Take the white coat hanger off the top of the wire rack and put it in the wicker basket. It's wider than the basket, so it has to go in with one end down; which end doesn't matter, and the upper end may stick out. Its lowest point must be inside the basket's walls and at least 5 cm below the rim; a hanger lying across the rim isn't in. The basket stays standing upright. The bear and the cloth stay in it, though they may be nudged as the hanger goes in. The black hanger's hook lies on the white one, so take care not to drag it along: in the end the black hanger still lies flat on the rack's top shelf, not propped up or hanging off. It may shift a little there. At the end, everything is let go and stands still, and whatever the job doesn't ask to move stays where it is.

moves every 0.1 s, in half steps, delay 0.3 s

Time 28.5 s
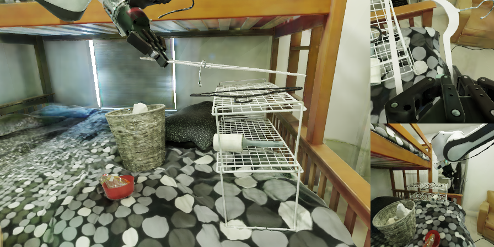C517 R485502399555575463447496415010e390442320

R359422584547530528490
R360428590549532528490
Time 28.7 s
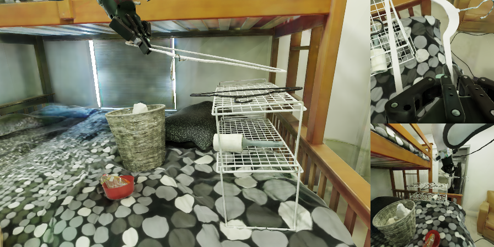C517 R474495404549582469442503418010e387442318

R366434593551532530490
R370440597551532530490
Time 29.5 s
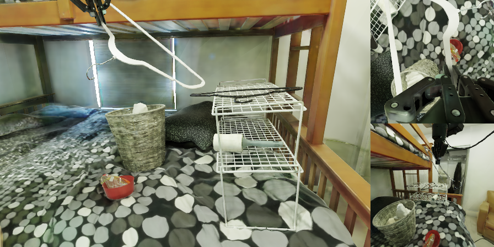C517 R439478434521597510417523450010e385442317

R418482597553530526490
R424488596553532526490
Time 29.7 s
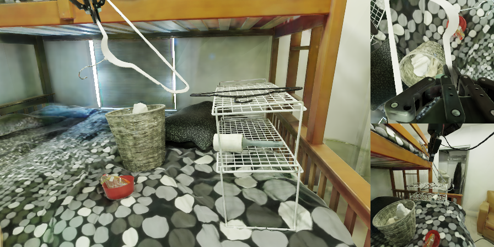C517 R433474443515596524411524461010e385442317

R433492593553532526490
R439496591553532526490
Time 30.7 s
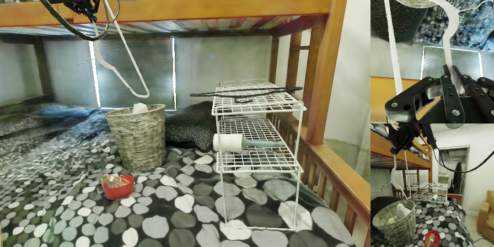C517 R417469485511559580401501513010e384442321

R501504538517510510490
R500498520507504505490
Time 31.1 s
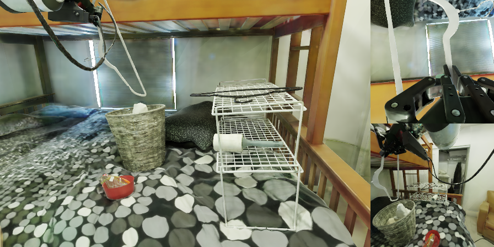C517 R417472496515545588403489522010e389444329

R494490503
R494492503
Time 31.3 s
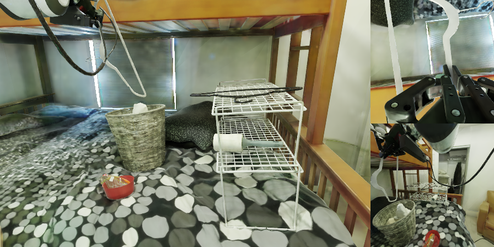C517 R417472497515544588403488522010e390444330

R496494502
hold
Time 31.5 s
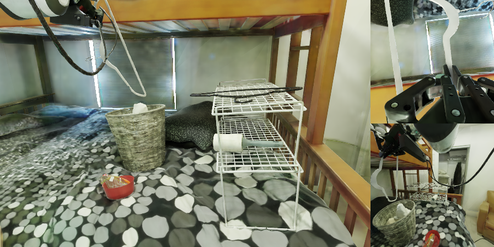C517 R417472497515544589403488522010e390444330

hold
hold
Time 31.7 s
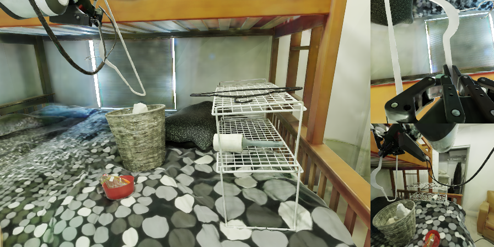C517 R417471497515544589403488522010e389444330

R500504500
hold
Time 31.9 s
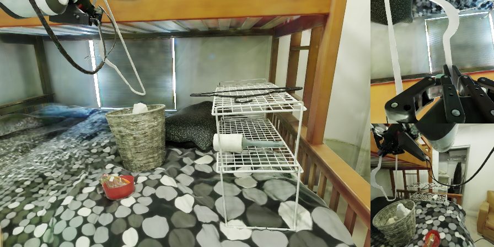C517 R417470497515543589403488522010e389444330

hold
hold
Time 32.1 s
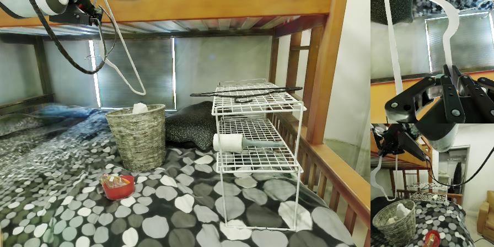C517 R417471497515544589403488522010e389444330

hold
hold
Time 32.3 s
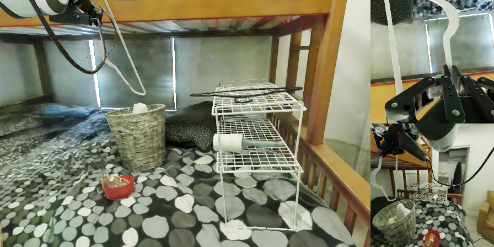C517 R417471497515544588403488522010e389444330

R507530507
R516558516500498504490
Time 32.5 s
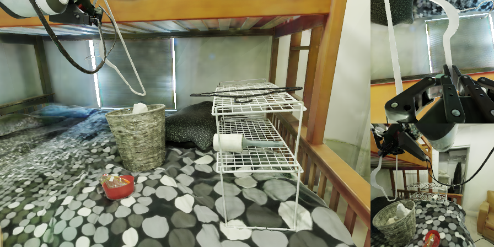C517 R417471497515544588403488522010e389444330

R523586523
R529602528499498506490
R534610532499496506490
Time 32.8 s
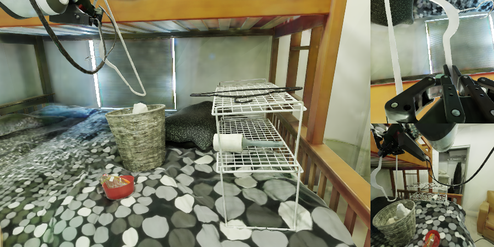C517 R417473498515545588403488522010e390444331

R538610533499496506490
R544604537497496508490
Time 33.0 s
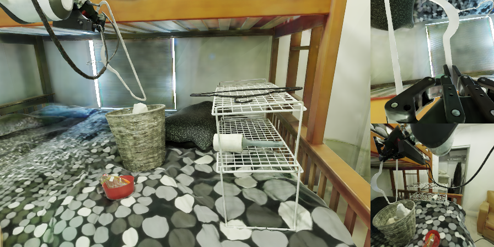C517 R419480500514547587404486523010e393445334

R549598542495496509490
R554586551492496513490
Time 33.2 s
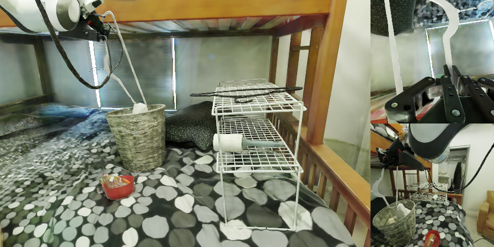C517 R422489502512549586404484522010e396447337

R560578557490496515490
R561576560488496517490
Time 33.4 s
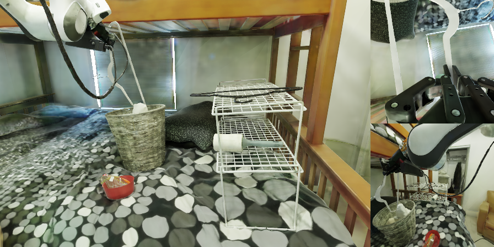C517 R426498504511552585404482523010e400449341

R561574562486496518490
R557574561488496519490
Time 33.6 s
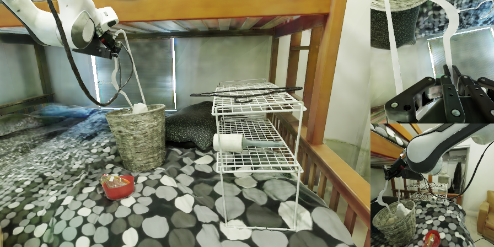C517 R430504506509554583405479524010e404452345

R551572558488494519490
R546572556488494517490
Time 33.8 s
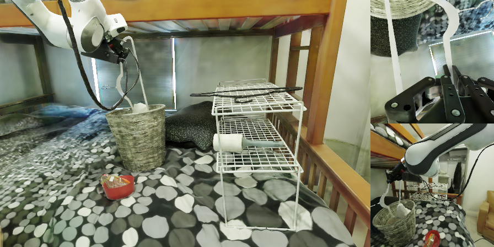C517 R436510510507559581406476525010e409455349

R542572551488494515490
R537568549488494515490
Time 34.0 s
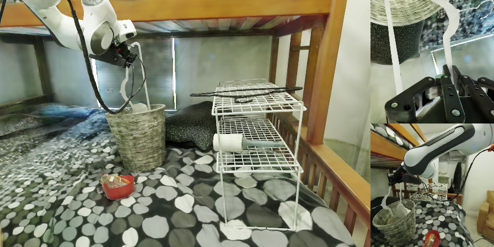C517 R441515513504562578408472526010e413459353

R533568546490494513490
R527562542491496511490
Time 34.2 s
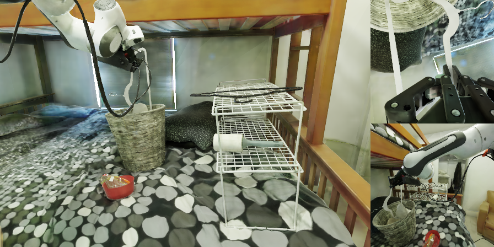C517 R445521515501565576409469527010e417463356

R523558541493496509490
R514550538493494507490
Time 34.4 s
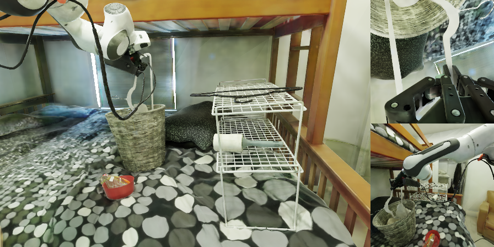C517 R449525517498568573410467529010e420467359

R508544537495494505490
R500534532496494504490
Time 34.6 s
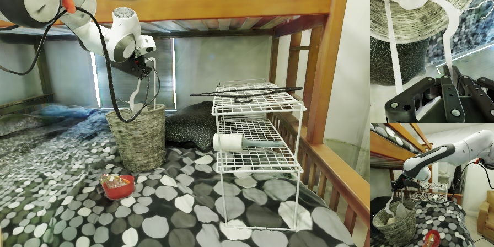C517 R452530518496570571411464530010e422471361

R494528530498494502490
R489518525498494498490
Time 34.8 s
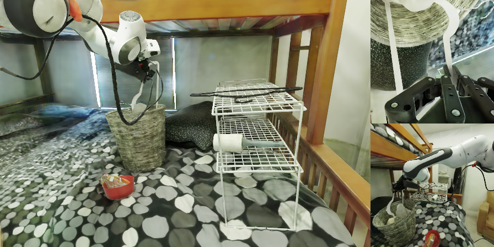C517 R454533520494571570412463531010e424474363

R484512520500494498490
R482510518500494496490
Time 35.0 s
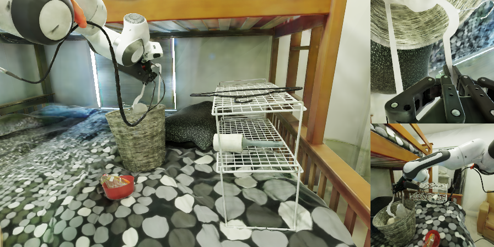C517 R456535521493572569413462531010e424477365

R480510514500494496490
R482510512500494496490
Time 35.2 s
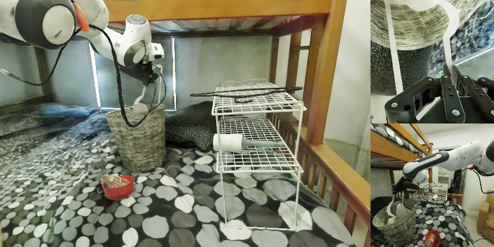C517 R456535522493572569413461531010e425478366

R482510512498494496490
R485508510
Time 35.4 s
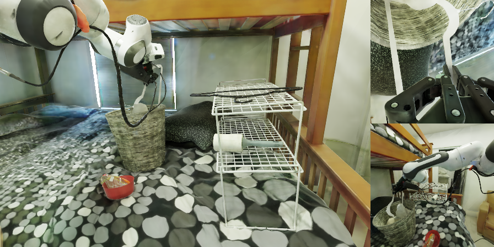C517 R456535522493572569413461531010e425478366

R487504509
R493502505
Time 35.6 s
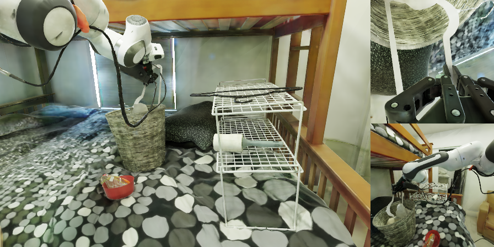C517 R455536522493572569412463530010e424478367

hold
R504500498
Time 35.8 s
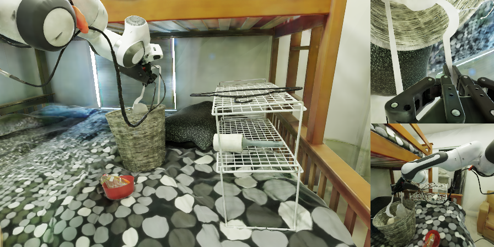C517 R454536523493572569412463529010e423479367

R504500496
hold
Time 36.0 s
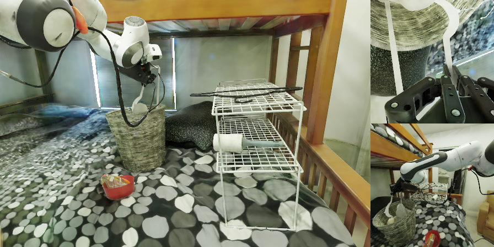C517 R453536524492572569412463529010e423479368

hold
hold
